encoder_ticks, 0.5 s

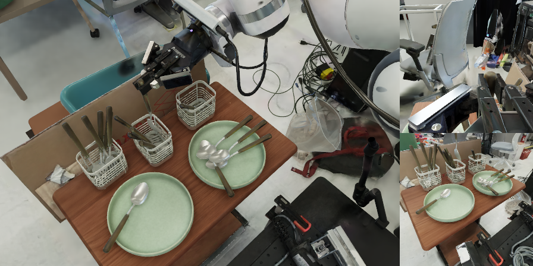R joints -33 41 20 -84 58 88 57, 663 52 302, -3 98 -20, 100 2 -3, 15. Camera 236 252 822, 42 -35 -84, -64 -77 0
1674,2515,2274,1093,2711,3046,2702,15

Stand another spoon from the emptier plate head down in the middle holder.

1672,2527,2275,1100,2722,3053,2683,0
